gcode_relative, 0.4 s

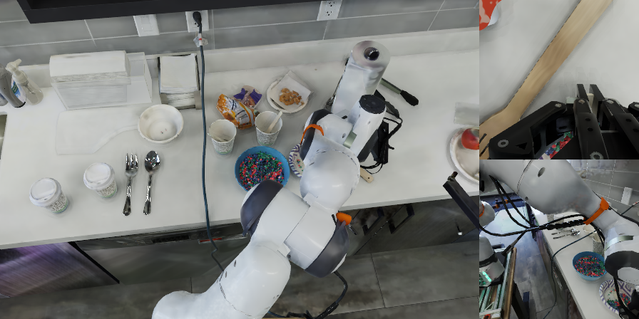R 560 -420 43, 1 -1 -100, -98 20 -1, 10. Camera -56 -68 1268, 46 -1 -89, 0 -100 1

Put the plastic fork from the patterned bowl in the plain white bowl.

G91 G1 X-0.2 Y-0.1 Z1.4 A-0.2 B-0.1 C-0.2 S0.1
